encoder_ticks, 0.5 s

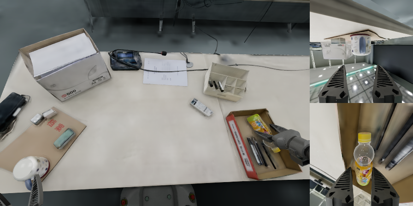R joints -58 -36 20 -95 160 46 -50, 504 -585 47, 56 -11 -82, -29 90 -32, 78. L joints 95 15 -13 -81 150 53 -4, 323 560 134, 90 43 7, -43 90 0, 118. Camera 365 63 760, 42 -7 -91, -6 -100 5
1390,1639,2278,967,3864,2568,1484,78,3128,2222,1906,1131,3757,2650,1999,118

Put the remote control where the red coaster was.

1263,1599,2315,834,3838,2493,1464,79,3128,2222,1906,1131,3757,2650,1999,120
